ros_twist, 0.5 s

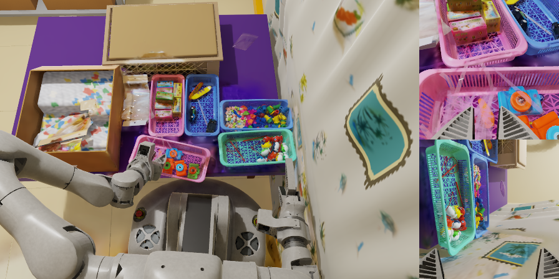R 352 -266 187, 93 -1 -37, 37 1 93, 119. L 457 159 26, 63 -13 -77, -20 -98 0, 30. Camera -40 -36 1231, 43 1 -90, 6 -100 2

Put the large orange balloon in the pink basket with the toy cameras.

right_twist: {linear: {x: 0.000, y: 0.000, z: 0.000}, angular: {x: 0.00, y: 0.00, z: 0.00}}
right_gripper: {position: 0.119}
left_twist: {linear: {x: 0.001, y: -0.002, z: 0.017}, angular: {x: 0.00, y: 0.00, z: 0.00}}
left_gripper: {position: 0.031}
